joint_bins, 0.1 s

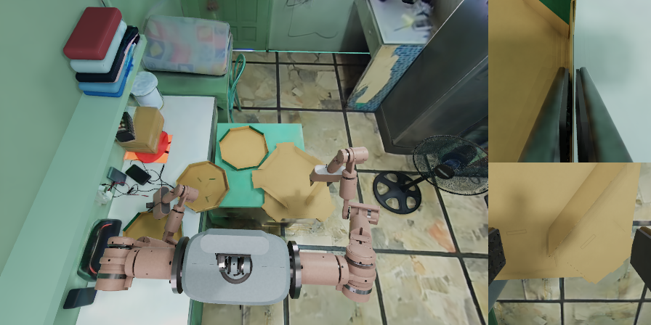R joints -54 66 89 -103 30 137 8, 424 -414 191, 1 -1 -100, 0 -100 1, 82. L joints -89 -102 113 -105 57 125 -101, 275 512 77, -15 66 -74, 98 22 0, 3. Camera -15 -29 1345, 43 2 -90, 3 -100 0

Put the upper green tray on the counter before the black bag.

128 128 128 128 128 128 128 254 129 128 127 131 127 125 125 0
